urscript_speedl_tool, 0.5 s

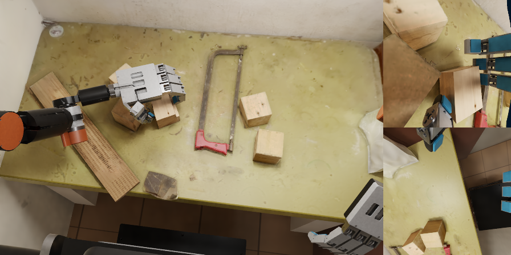R 450 1015 156, 7 84 55, 87 -32 38, 141, tips -102 -34 150, -164 -200 127, -135 -219 125, -105 -236 123. L -103 1104 488, 1 100 9, 69 -8 72, 52, tips -101 56 141, -114 139 143, -83 148 140, -38 132 120. Camera 1167, 0 93 36, 100 0 0

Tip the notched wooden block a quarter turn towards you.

speedl(in_tool([0.000, 0.000, 0.000, 0.00, 0.00, 0.00]), a=5) # right
rq_move(1) # right
set_thumb([0.000, 0.000, 0.000]) # right
set_index([0.000, 0.000, 0.000]) # right
set_middle([0.000, 0.000, 0.000]) # right
set_ring([0.000, 0.000, 0.000]) # right
speedl(in_tool([-0.019, -0.009, -0.019, -0.18, 0.32, 0.16]), a=5) # left
rq_move(171) # left
set_thumb([0.000, 0.000, 0.000]) # left
set_index([0.009, -0.015, -0.003]) # left
set_middle([0.004, -0.006, -0.002]) # left
set_ring([-0.006, 0.011, 0.008]) # left
